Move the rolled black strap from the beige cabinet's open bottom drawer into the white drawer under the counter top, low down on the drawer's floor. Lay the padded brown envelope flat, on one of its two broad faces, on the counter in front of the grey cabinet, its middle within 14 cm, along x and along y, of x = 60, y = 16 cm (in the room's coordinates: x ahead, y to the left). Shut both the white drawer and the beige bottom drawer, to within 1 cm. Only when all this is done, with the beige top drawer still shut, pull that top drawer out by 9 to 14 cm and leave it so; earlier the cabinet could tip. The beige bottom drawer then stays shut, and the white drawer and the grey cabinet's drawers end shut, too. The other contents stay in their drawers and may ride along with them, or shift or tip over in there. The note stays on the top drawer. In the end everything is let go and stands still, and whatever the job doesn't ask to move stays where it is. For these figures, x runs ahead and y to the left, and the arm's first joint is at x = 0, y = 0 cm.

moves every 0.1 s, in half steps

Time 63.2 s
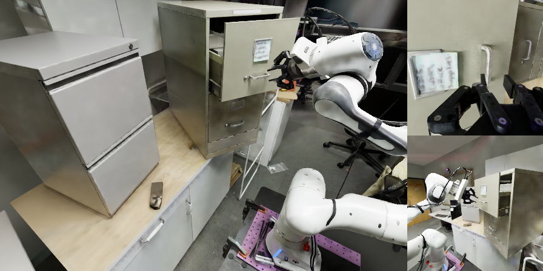C537 R568571445461548579521588457037e657612322

hold
R498496502
R496496500
R496496500
R496496500
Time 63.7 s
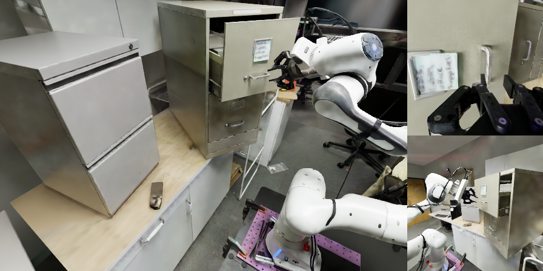C537 R568571445462548579521588457037e656612321

R498496500
hold
hold
hold
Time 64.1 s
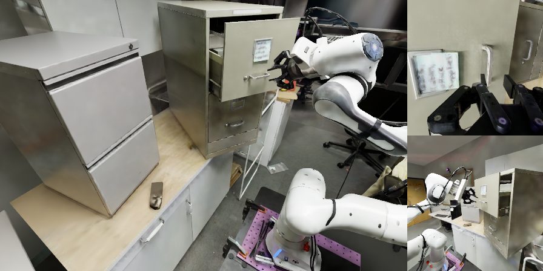C537 R568571445461547579521588458037e656612321

hold
hold
hold
hold
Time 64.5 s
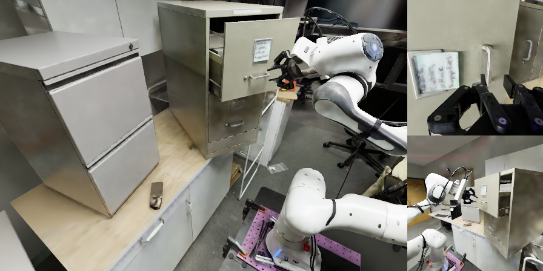C537 R568571445461547579521588458037e656612321

hold
hold
hold
hold
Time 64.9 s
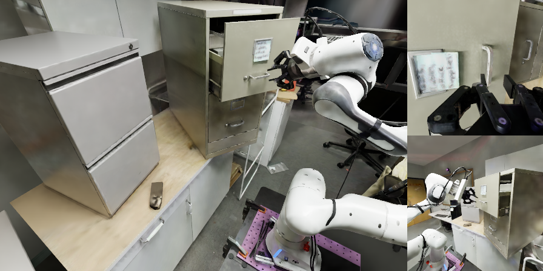C537 R568571445461547579521588458037e656612321

done
